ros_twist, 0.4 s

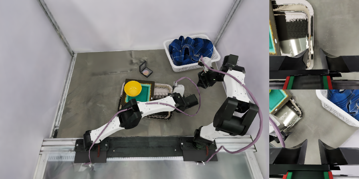R 324 -351 157, 49 45 -75, 67 -74 -1, 42. L 236 -194 28, 62 -4 -78, -11 -99 -3, 45. Camera -167 7 938, 50 4 -86, -1 -100 -5

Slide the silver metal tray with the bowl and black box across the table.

right_twist: {linear: {x: 0.000, y: 0.000, z: 0.000}, angular: {x: 0.00, y: 0.00, z: 0.00}}
right_gripper: {position: 0.042}
left_twist: {linear: {x: -0.001, y: 0.003, z: 0.028}, angular: {x: 0.00, y: -0.01, z: 0.00}}
left_gripper: {position: 0.045}
